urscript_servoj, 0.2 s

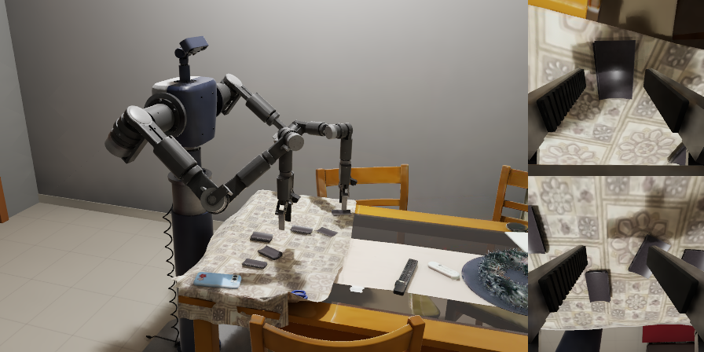R joints -40 86 59 -87 33 126 41, 477 -166 107, 0 1 -100, -1 -100 -1, 64. L joints -143 -94 139 -59 -35 100 -62, 617 216 47, 0 0 -100, 32 -95 0, 63. Camera 950 -1673 869, -32 88 -34, 94 35 0
servoj([-0.7052, 1.4938, 1.0284, -1.5249, 0.5761, 2.2027, 0.7081]) # right
rq_move(38) # right
servoj([-2.4923, -1.6368, 2.4231, -1.0363, -0.6129, 1.7379, -1.0808]) # left
rq_move(39) # left

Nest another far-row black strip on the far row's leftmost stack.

rq_move(32) # right
servoj([-2.4822, -1.7258, 2.5116, -1.0221, -0.5880, 1.6736, -0.9228]) # left
rq_move(35) # left
